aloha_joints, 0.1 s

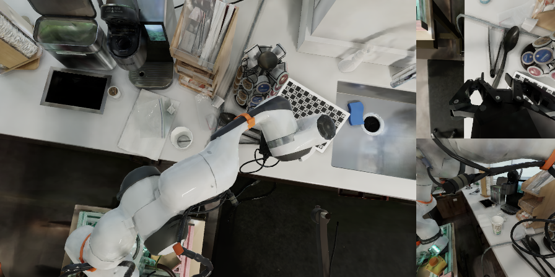R joints -32 38 -26 -75 25 99 29, 466 -495 132, 1 24 -97, 100 -1 1, 63. Camera 276 -288 1127, 17 2 -99, 13 -99 0
[-0.561, 0.668, -0.450, -1.313, 0.439, 1.726, 0.513, 0.71]

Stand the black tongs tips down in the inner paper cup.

[-0.596, 0.731, -0.444, -1.208, 0.462, 1.663, 0.548, 0.72]
